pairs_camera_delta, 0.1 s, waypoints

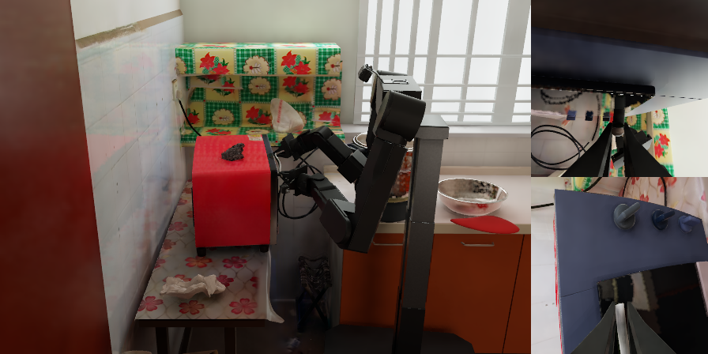R 45 -96 2181, -75 29 59, 48 86 19, 11. L 64 -9 1969, -71 -25 66, -5 -92 -40, 10. Camera 949, 0 -94 -34

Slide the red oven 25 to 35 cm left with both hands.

R: position x=-18 y=-18 z=-23 rotation rx=+0.2 ry=-3.7 rz=+2.4 grip=-11 | L: position x=+20 y=-25 z=+0 rotation rx=+3.4 ry=+2.1 rz=+1.3 grip=-10
